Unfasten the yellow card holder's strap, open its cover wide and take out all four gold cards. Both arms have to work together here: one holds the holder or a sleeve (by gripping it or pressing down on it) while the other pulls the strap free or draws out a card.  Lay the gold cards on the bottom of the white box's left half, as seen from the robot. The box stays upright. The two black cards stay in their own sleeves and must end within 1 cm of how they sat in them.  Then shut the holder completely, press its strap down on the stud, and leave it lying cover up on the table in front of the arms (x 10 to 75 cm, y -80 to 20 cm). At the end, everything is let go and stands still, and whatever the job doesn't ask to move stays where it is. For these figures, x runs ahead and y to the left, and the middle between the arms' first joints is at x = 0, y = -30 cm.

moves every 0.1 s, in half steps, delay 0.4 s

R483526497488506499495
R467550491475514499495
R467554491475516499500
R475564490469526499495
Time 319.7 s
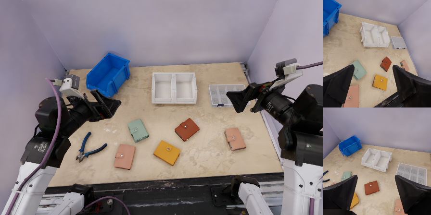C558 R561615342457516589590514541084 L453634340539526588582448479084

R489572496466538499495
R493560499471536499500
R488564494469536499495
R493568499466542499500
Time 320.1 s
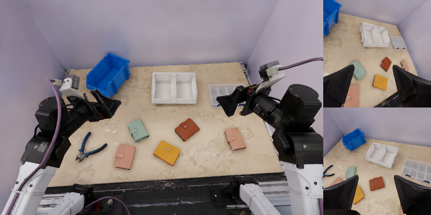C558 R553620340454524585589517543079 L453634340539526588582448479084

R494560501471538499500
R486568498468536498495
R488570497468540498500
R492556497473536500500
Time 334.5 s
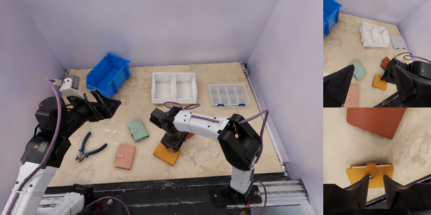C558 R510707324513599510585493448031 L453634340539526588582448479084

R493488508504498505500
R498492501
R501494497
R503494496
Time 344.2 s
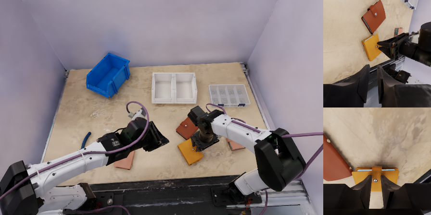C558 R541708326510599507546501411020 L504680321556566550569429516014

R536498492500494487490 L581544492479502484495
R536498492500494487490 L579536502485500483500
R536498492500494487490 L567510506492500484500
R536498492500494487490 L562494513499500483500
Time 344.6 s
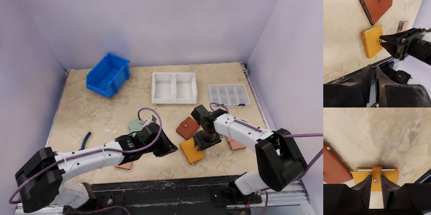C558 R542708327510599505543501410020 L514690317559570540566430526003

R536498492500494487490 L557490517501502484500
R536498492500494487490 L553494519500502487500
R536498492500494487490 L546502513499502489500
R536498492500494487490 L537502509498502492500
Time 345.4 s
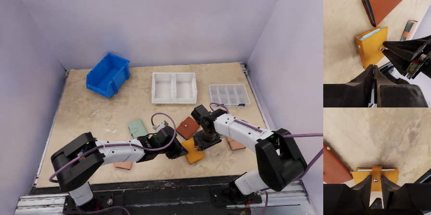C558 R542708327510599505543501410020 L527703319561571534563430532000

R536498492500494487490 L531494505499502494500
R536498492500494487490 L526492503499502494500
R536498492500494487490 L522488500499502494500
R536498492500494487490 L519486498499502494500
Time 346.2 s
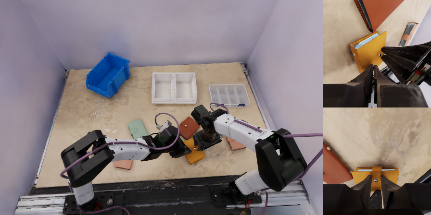C558 R542708327510599505543501410020 L530706321562570535562429532000

R536498492500494487490 L513490498
R536498492500494487490 L505498497
R536498492500494487490
R536498492500494487490
R536498492500494487490
R536498492500494487490
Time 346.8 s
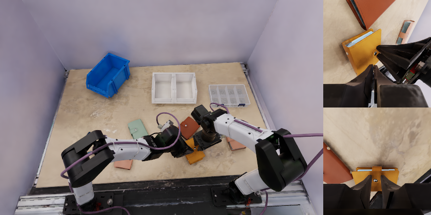C558 R542708327510599505543501410020 L533704321564568534561427531000

R536498492500494487490
R535490490500494487490
R537484489500494487490
R539480484500494487490
R540476481500494487490
R540478481500494487490
R532478483500494491490
R524484484500494496490
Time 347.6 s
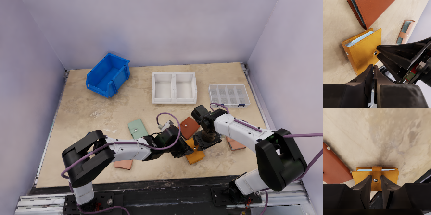C558 R542708327510599505543501410020 L533704321565568534561427532000

R520490486500494496490
R518496487501494497490
R518500487500494496490
R518498487498494496490
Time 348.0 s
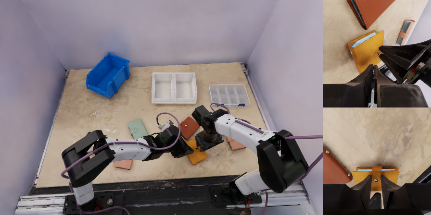C558 R545708326514599506543499410020 L533704321565568534561427532000

R518498487498494496490
R516498488498494496490
R516498488498494496490
R518496487498494496490
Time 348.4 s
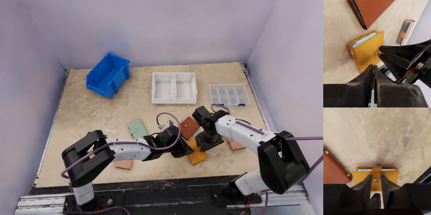C558 R545708326514599507543500410020 L533704321565568534561427532000

R516496488498494496490
R516496488498494496490
R516496488498494496490
R518498487498494496490
R516498488498494496490
R518498487498494496490
R516496488498494496490
R516496488498494496490
R516490488498494496490
R516482488498494496490
R518484487498494496490
R516484488497494495490
R516484488497494495490
R516484488497494495490
R517484490497494495490 L499510498
R519484489497494495490 L500516496
R516484488497494495490 L501518493
R515492490 L499524494
R505500496 L499524494
R497504504 L498518496
R495506507 L496520497
R495506507504500505490 L498520496
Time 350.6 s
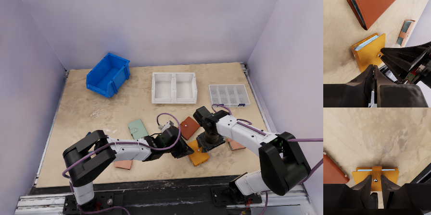C558 R547707324516599505545498411020 L533705320565568534560427531000

R494506505504500505490 L499518498
R492506506504500505490 L499514498
R492504506504502505490 L496514495
R492504506504502505490 L493514495
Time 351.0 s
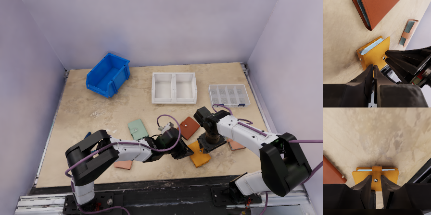C558 R548707323517598505546496411020 L533707320565568534561427531000

R492504506503502505490 L493514495
R492504506 L493514495
R492504506 L494514496
R492502506 L494512496
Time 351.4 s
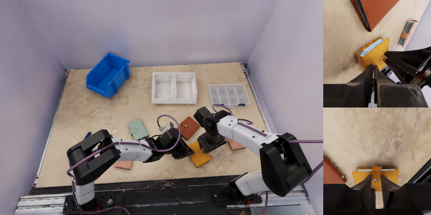C558 R548707323517598505546496411020 L534708320566567534560426531000

R492502506 L494512496
R492502506 L494512496
R492502506 L494512496
R494502505 L494512496
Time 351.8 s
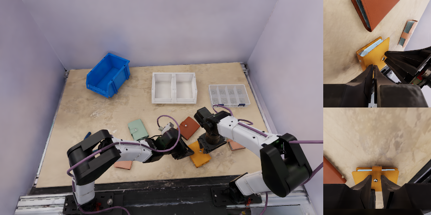C558 R548708323517598505546497411020 L534708320566567534559426531000

R495502503 L496510495
R495500503 L494510496
R495500503 L494510496
R495500503 L494510496
R495500503 L496510495
R495500503 L494510496
R495500503 L496510495
R495500504 L496508495
R497500504 L496508495
R497500504 L496508495
R497500504 L496508495
R497500504 L496508495
R497500504 L496508495
R497500504 L495508498
R497500504 L496506497
R497498504 L496506497
R498498505 L496504497
R497498504 L497504499
R497498504 L496504497
R497498504 L497504499
R498498505 L497504499
R498498505 L497504499
R497498504 L497504499
R497498504 L497504499
R497498504 L497504499
R498498505 L497510499
R497498504 L497514499
R497498504 L497514499
R497498504 L497514499
R500496504498500510490 L497514499
R500496504495500518490 L497512499
R497494504490498525490 L497514499
R497494504489498528490 L497514499
R495492503490496529490 L497514499
R495492503491496531490 L497514499
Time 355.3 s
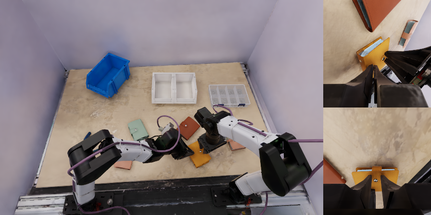C558 R549708323516599504545496411020 L534708320566567534559426531000

R495490504491496531490 L497514499
R495490504490496529490 L497514499
R495488504490496529490 L497514499
R495488504491498528490 L497512499
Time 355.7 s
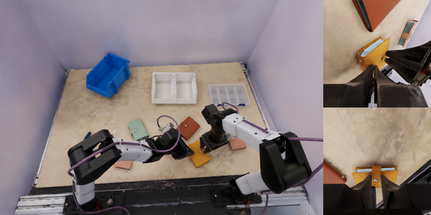C558 R549708323503600496544495410020 L534708320566567534559426531000

R495486504491498528490 L497512499
R495484504491498528490 L497512499
R499482507492498524490 L497512499
R504482509493498523490 L497512499
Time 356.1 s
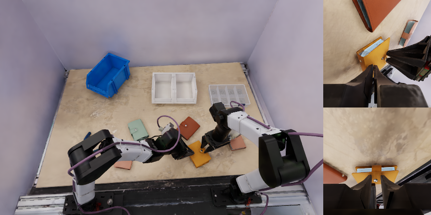C558 R549708323489599489545495411019 L534708320566567534559426531000

R508480512494498520490 L497512499
R511478513496498520490 L496512497
R510478511499498512490 L496514497
R508480512501498506490 L496514497
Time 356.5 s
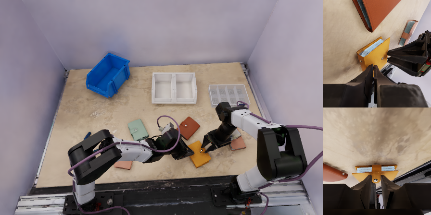C558 R549708324477596484545495411019 L534708320566567534559426531000

R507480510 L494514496
R506480508 L496514495
R506482508 L495514494
R506482508 L493514495
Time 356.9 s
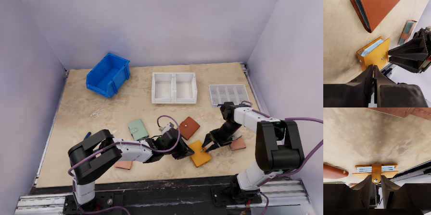C558 R550708324469593480545496411019 L534708321566566535558425531000

R505484506 L493514495
R504488505 L493516495
R504492505 L492516493
R504496503 L492516493
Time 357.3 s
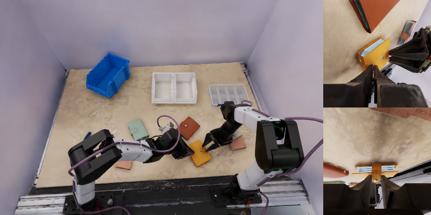C558 R550707324468593479546496411019 L534708321567566535558425531000

R504496503 L492516493495500504500
R504498503 L492516493495500504500
R504498503 L492516493495500504500
L492518493495500504500
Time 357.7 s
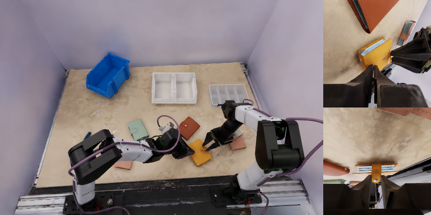C558 R550706325467592479546496411019 L534708321567566535558425531000

L492518493495500504500
L492518493495500504500
L492518493495500504500
L492518493495500504500
